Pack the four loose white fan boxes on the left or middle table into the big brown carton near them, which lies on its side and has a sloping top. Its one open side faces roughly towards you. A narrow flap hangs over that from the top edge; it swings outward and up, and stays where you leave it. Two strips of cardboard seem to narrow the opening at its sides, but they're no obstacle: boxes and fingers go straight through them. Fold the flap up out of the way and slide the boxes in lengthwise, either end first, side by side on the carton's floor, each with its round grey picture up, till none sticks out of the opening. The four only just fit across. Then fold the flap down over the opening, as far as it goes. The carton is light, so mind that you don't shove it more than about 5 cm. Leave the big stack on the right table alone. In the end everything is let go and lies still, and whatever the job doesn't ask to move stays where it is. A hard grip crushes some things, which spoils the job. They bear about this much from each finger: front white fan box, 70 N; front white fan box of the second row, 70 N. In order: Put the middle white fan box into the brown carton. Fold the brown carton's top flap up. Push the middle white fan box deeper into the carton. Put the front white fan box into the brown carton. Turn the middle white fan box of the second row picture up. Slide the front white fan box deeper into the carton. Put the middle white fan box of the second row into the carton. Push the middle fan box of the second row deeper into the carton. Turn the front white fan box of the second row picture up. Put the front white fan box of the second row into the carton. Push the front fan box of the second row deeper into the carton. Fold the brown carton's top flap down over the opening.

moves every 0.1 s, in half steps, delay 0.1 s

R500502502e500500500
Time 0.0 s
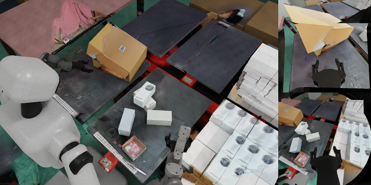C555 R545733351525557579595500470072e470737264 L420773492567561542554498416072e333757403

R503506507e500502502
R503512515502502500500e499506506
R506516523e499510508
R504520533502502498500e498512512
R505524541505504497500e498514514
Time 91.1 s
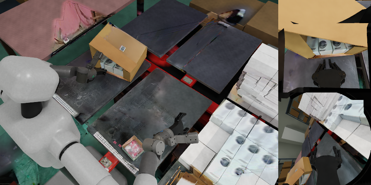C555 R560744378566538564522573435072e500685265 L442777491538562569588500452007e340723448

L431452520509536497500
L432448531511534496500
L433448533511534496500
L436448537509536495500
L442448542509536495500
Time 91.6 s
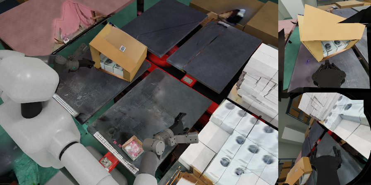C555 R560744378566538564522573435072e500685265 L426764497565554554563501423000e314700440

L446446553509534494500
L451444556509532494500
L459442560509532494500
L468440557509534494500
L479438559510534492500
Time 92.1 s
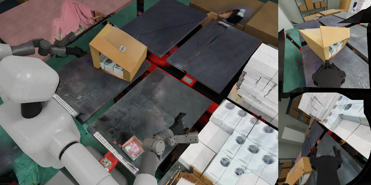C555 R560744378566538564522573435072e500685265 L416750507582547532534503406000e308692436

L492438559510534492500
L508438558508534491500
L518436558508534489500
L537434553506534487500
L550432551506534487500
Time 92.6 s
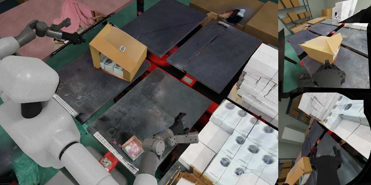C555 R560744378566538564522573435072e500685265 L418737519591540505502508400000e318700444

L562452529506524489500e599538550
L565474512503512492500e570524531
L562504485501506496500
L562520472
L539518476
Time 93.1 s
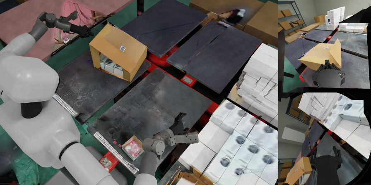C555 R560744378566538564522573435072e500685265 L434732520593535495491511401000e333707452

L526502468
L523486463
L510472445
L496464432
L478478429
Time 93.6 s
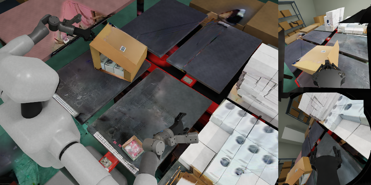C555 R560744378566538564522573435072e500685265 L437728510594535494490510401000e327706449

L472492430
L477502447
L472516452
L464526451
L467532460
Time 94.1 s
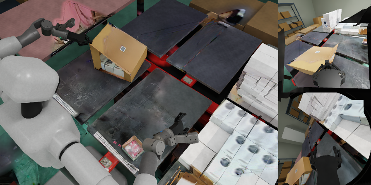C555 R560744378566538564522573435072e500685265 L430728496594534495490511401000e314699442

L469544470
L466556476
L469552482
L472556495
L475562506
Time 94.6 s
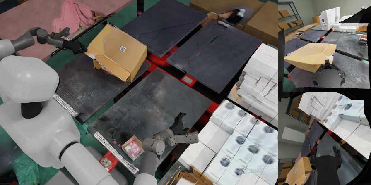C555 R560744378566538564522573435072e500685265 L423738492594535494490511401000e309694437

L480552509
L487548516
L491550529
L496554536
L502542537
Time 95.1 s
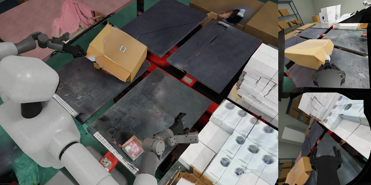C555 R560744378566538564522573435072e500685265 L420750497593535494490511401000e312699440

L506528536
L508520534
L507512528
L506506523
L485496505
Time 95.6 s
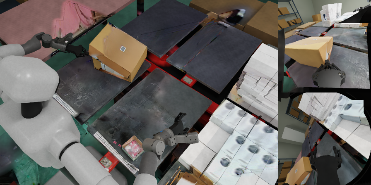C555 R560744378566538564522573435072e500685265 L421755504593535493489510401000e316704442

L465488490
L445480492
L439476501
L446480507
L456482510500500502540
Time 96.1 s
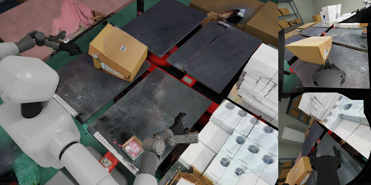C555 R560744378566538564522573435072e500685265 L410750504593535494490511401000e313699440

L462480509500500500540
L461476511500500500540
L460476509502500500540
L466478508502498500532
L470482507500498500520
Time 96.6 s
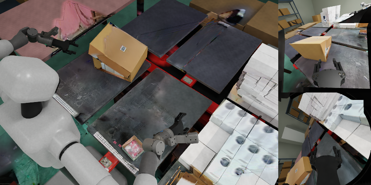C555 R560744378566538564522573435072e500685265 L401745505593535494490511401066e310696438

L483492503500500500506
L493498503
hold
hold
hold
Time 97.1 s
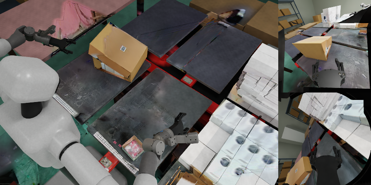C555 R560744378566538564522573435072e500685265 L399744506593535494490510401071e309695437

hold
hold
hold
hold
hold
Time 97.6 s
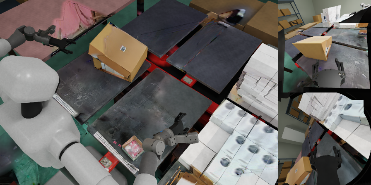C555 R560744378566538564522573435072e500685265 L399744506593535494490511401071e309695437

hold
hold
hold
hold
hold
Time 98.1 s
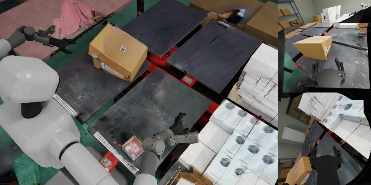C555 R560744378566538564522573435072e500685265 L399744506593535494490511401071e309695437

done
